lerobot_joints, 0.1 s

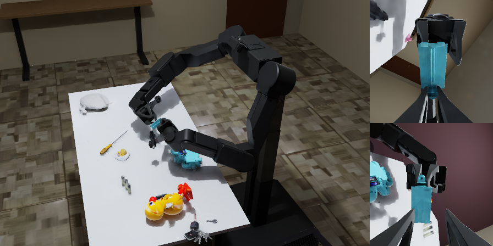R joints -58 31 78 -66 7 9 -69, 474 -38 148, -21 97 12, 49 0 87, 41. L joints 28 -11 -17 90 123 54 -64, 435 3 155, -1 -100 -1, 52 -1 85, 12. Camera 857 1492 1202, -27 -78 -56, -94 33 0
{"right_j1.pos": -57.5, "right_j2.pos": 30.6, "right_j3.pos": 78.0, "right_j4.pos": -65.7, "right_j5.pos": 6.5, "right_j6.pos": 8.6, "right_j7.pos": -69.3, "right_grip.pos": 41, "left_j1.pos": 28.2, "left_j2.pos": -11.0, "left_j3.pos": -16.5, "left_j4.pos": 90.4, "left_j5.pos": 123.4, "left_j6.pos": 53.7, "left_j7.pos": -63.5, "left_grip.pos": 12}

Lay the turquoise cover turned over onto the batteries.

{"right_j1.pos": -57.5, "right_j2.pos": 30.7, "right_j3.pos": 78.0, "right_j4.pos": -66.1, "right_j5.pos": 6.6, "right_j6.pos": 8.4, "right_j7.pos": -69.3, "right_grip.pos": 42, "left_j1.pos": 28.8, "left_j2.pos": -11.0, "left_j3.pos": -15.9, "left_j4.pos": 90.4, "left_j5.pos": 123.4, "left_j6.pos": 52.9, "left_j7.pos": -63.7, "left_grip.pos": 0}
